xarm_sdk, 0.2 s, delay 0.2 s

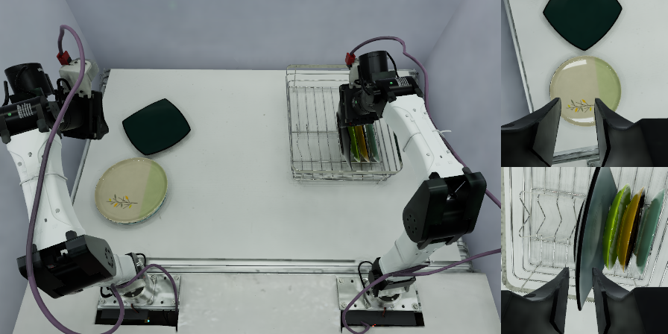R 400 -230 210, 52 12 -84, 14 -99 -5, 24. L 307 378 308, 69 -13 -72, -18 -98 0, 36. Camera -164 16 962, 49 1 -87, 1 -100 0
right.set_servo_cartesian([399.9, -230.4, 210.5, -176.6, -32.3, 6.1])
right.set_gripper_position(233)
left.set_servo_cartesian([307.4, 377.6, 307.8, 179.7, -44.3, -10.1])
left.set_gripper_position(350)

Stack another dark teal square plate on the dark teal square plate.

right.set_servo_cartesian([408.9, -224.1, 193.0, -176.4, -31.9, 6.3])
right.set_gripper_position(238)
left.set_servo_cartesian([307.4, 377.4, 307.9, 179.6, -44.3, -10.1])
left.set_gripper_position(348)
